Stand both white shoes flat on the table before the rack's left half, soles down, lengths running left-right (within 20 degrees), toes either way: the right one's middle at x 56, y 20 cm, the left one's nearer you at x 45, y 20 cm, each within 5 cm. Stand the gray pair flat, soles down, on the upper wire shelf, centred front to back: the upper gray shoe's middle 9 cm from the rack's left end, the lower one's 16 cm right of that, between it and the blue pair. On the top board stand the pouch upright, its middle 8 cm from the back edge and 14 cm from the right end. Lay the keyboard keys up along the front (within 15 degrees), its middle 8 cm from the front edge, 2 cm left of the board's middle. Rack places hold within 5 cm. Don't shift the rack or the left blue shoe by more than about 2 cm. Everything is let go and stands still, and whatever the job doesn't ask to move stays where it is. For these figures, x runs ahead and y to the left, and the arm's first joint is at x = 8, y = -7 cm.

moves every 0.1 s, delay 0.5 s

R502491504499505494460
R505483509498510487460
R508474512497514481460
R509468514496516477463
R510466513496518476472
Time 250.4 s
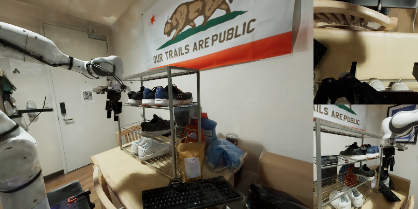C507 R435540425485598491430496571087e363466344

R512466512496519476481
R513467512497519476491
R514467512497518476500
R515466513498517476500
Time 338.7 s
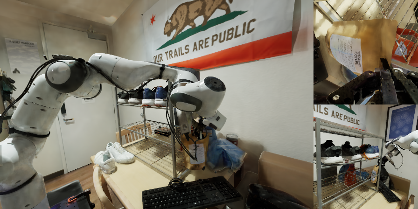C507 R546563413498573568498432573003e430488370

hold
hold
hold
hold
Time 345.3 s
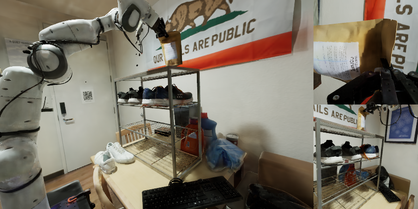C507 R524416468560530575518405524003e404473376

R501501497
R501502498
R500502499
R499502499
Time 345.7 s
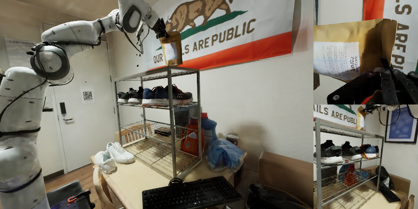C507 R524415469560529575517404523003e405473377

hold
hold
hold
R498509500
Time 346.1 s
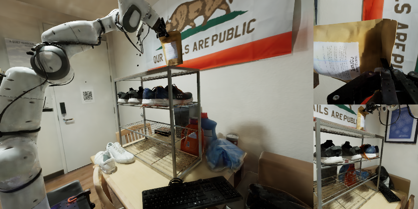C507 R525415469560529574517404523003e405473377

R497515500
R496519500500499501497
R493518500
R490513500
R489511501
R489510501
R490510501
R491511502499498498497
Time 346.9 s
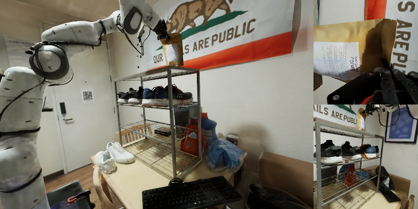C507 R526420469561530574519405523003e404473376

R491509502499498498497
R491507501500498498497
R491505501500498498497
R491503501500498498529
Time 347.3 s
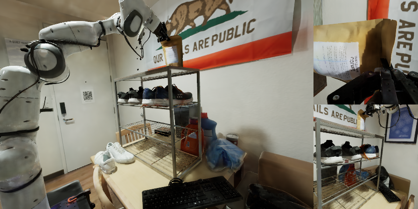C507 R526422469560530574520405523003e402471375

R491502501500498498529
R491503502499498498527
R492506503499498498519
R493508503499498499510
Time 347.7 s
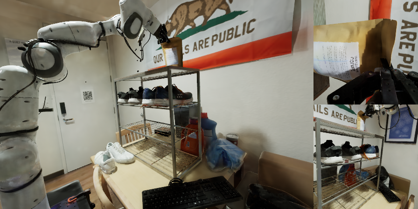C507 R526424469560531574520405523003e400471374

R494509502
R496509501
R498508501
R499506502
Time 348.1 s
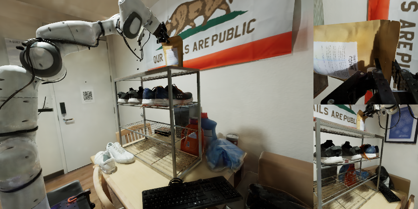C507 R525423469560529574519404522031e399470373

R500503502
R501501502
R502499501
R502498500
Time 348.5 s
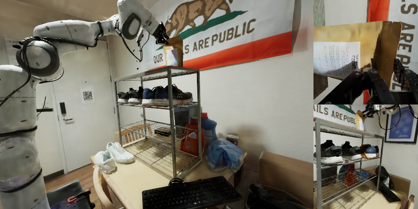C507 R524424469560529575518404523032e398470372

R502498500
R502498500
R502498500
R502498500
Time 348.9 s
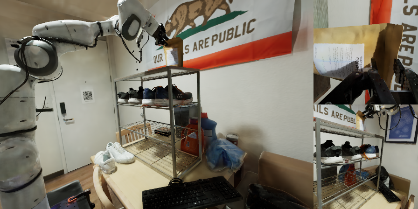C507 R523425469559530575518405524032e397469372

R502498500
R502498500
R502498500
R502498500
R502498500
R502498500
R502499500
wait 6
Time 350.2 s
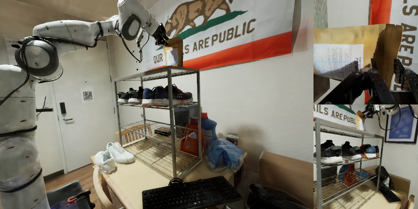C507 R523425469559530575518404523032e398469372

R491495489
R482490478
R474486468
R473492457497498501518
R476502449495497503518
R481511446493495504515
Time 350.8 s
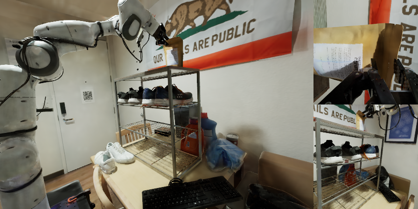C507 R524425469559529575518404523032e397469371

R493522453493494504506
R504530462493493505500
R513536469492492505500
R519539474492492505500
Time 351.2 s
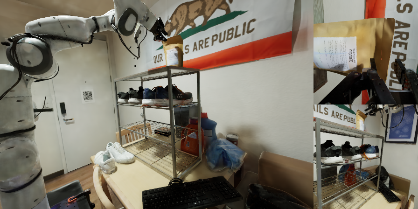C507 R520419460560529575518404523044e394468367

R522538476493493504500
R524535478493493503500
R523534479494494503500
R522534479494494502500
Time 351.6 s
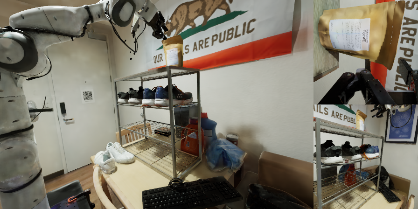C507 R522425446555536575521407530050e393467362

R521535479495495502500
R519536479495495502500
R517538479496495502500
R516539479497495502500
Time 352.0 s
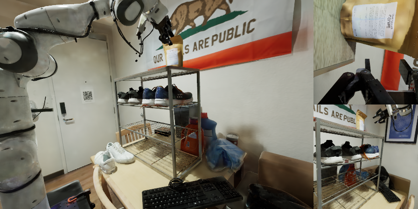C507 R529436438548543576523410537050e396468362

R514541478497495502500
R512543478498495503500
R510544478498495503500
R508545478499495503500
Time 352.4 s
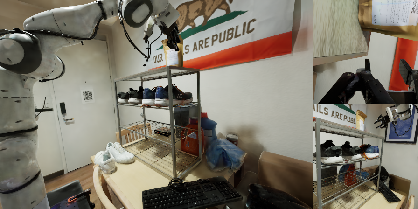C507 R536447432544548576523412542050e401469363

R507546479499496502500
R506546479500496502500
R504546480500496502500
R503546480500496502500
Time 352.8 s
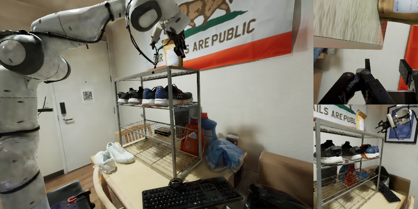C507 R542458425541550576523414545050e404470363

R502547480500496502500
R502547480501496502500
R501547480501496502500
R501547480501496502500
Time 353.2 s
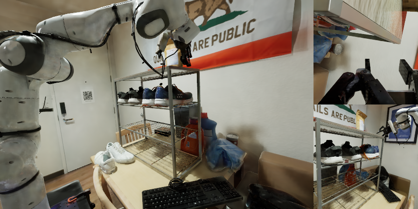C507 R547471419538551577523414546050e406471363

R500547481501496502500
R500547481501496501500
R499547482501496501500
R498547482501496501500
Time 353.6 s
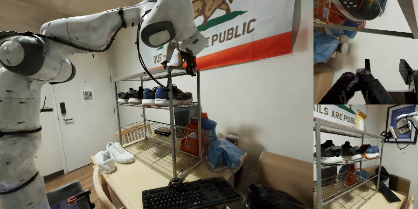C507 R550484412536552577522415547050e408472362

R498547482501496501500
R497546482502497501500
R496547482502497501500
R495547482502497501500
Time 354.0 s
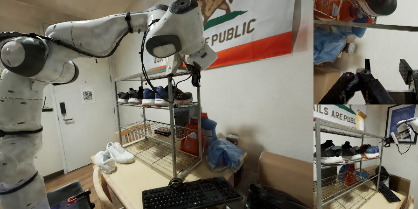C507 R553497406534552578522415547050e411473362

R494547483502497501500
R494546483502497500500
R493546484502497500500
R493546484503497500500
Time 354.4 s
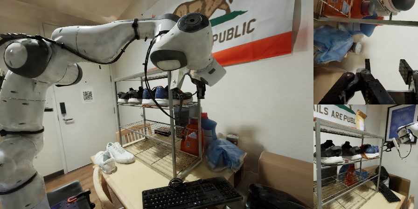C507 R555511400533551579521414547050e414475361

R492546484503497500500
R491547484503497500500
R491546485503497500500
R490546486503497500500
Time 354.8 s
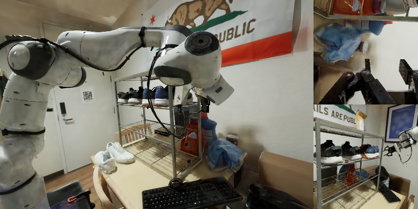C507 R556524393532551580520414546050e418477361

R489545487503497500500
R489545487504497499500
R489545487504497499500
R489545487504497499500
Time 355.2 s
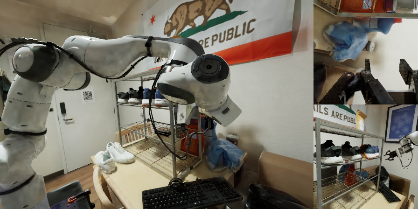C507 R557538386532549581519413545050e422479360

R489545487504497499500
R489544488504498499500
R490544488504498499500
R490544488504498500500
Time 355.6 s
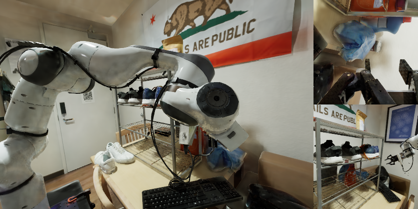C507 R556551380531547582517412544050e426483358

R490544488504497500500
R490544488504497499500
R492543488504497499500
R493542487504498499500
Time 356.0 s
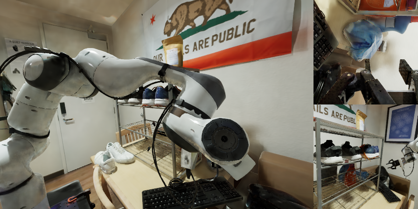C507 R556565374531545584515411542050e432487356

R495542487504498499500
R495542488504497499500
R496541488504497499500
R497538490503497499500
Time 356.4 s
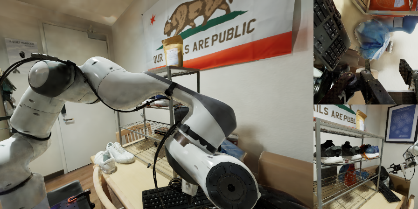C507 R554579368531543585514410540050e437493353

R498533492503497499500
R498526495503497499500
R498518498503498499500
R498513500503498499500
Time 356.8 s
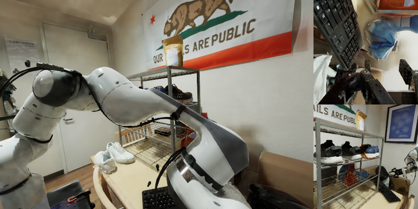C507 R553592362531540586513408538050e442500350

R498510501502498499500
R497508502502498500500
R497507502502498500500
R497507502502498500500
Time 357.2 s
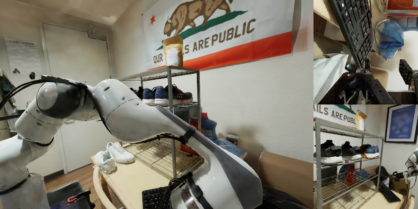C507 R553602358531539587512408537050e446506347

R497507502502498500500
R496507502503498500500
R496505503503498500500
R497502504502498500500
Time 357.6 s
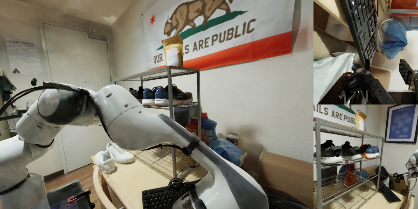C507 R553606357531538587511408537050e447510345

R497499505
R497497507
R497496507
R496497507
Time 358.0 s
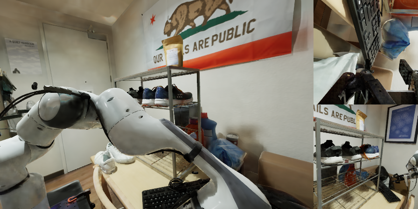C507 R553609355531538587511407536050e448512344

R496498506
R496498503
R496499501
R497499500
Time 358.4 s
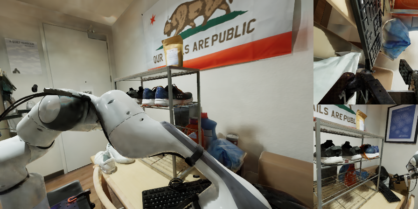C507 R553609355531537588510407536050e448513344

R497499500
R497500500
R497499500
R498499500
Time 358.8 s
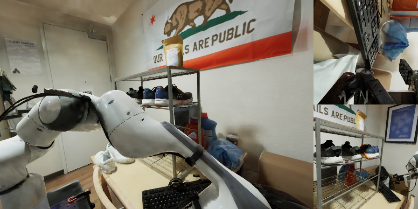C507 R553609357530536588510407535050e448513344

R499498500
R499498500
R499498500
hold
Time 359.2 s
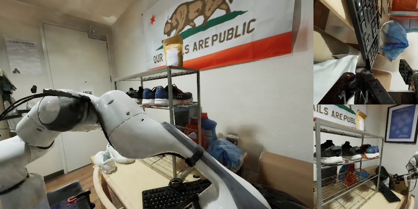C507 R552609357529536588510407535050e448513343

hold
hold
hold
hold
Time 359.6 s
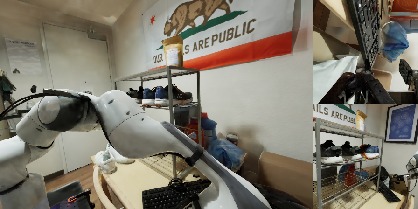C507 R552609357529536588510407535050e448513343

hold
hold
hold
R503509506505500498500
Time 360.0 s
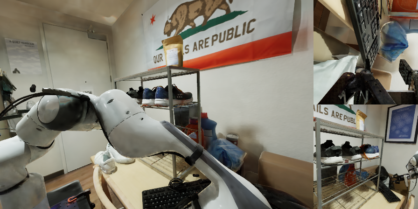C507 R552608357529536588510407535050e448512343

R505517511510500497500
R507525515514500495500
R510532515517501493500
R514535514518501492500
R516535514518501492500
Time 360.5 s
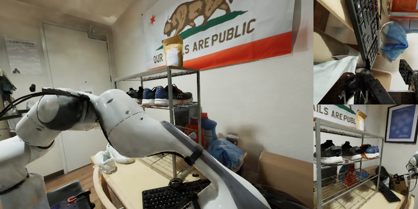C507 R552608357529536589510407534050e448513343

R518531515517500493500
R519528517515500493500
R519521517511500494500
R518516517508500494500
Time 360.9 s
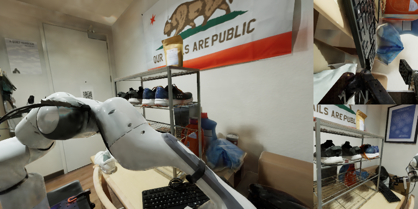C507 R551614363530523593507403521050e450519340

R516511516505500495500
R515507516504500496500
R514506516503500497500
R514507516
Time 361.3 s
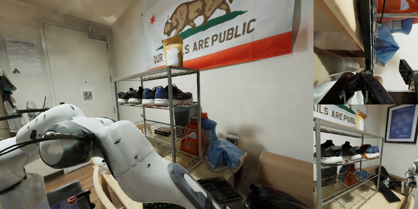C507 R553622368532508595504400507050e453531336

R514508517
R514510520
R514511521
R514512521
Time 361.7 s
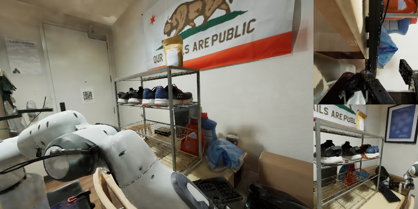C507 R556622373531503595501400503050e454536337

R513513519
R512513517
R511513515
R510514515
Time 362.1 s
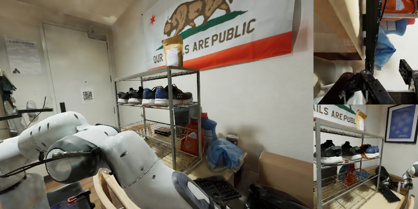C507 R557621376531501595500400502050e454537337

R509514515500501501460
R508514514500501501460
R507513514500500501460
R506510513501500500462
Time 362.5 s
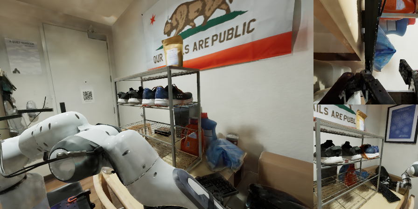C507 R559621379531501595499400502050e454538338

R505507513501499500471
R505506512501499500480
R504506510501499500490
R503505506
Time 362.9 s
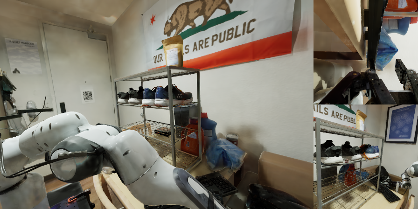C507 R560623380532503595500400503029e454538339

R501506500
R499506498
R499507497
R499507497
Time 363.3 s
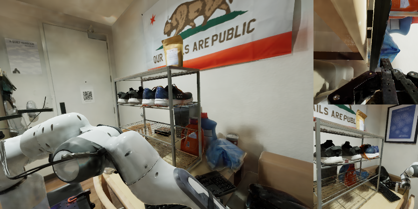C507 R561623383532502595499400502000e455539340

R499507497
R498506497
R498505497
R496494492
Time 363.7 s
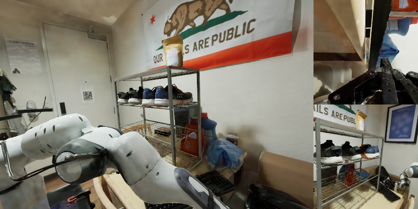C507 R561623384532501595499400501000e455541341

R494483487
R493473483
R492463480
R492463485
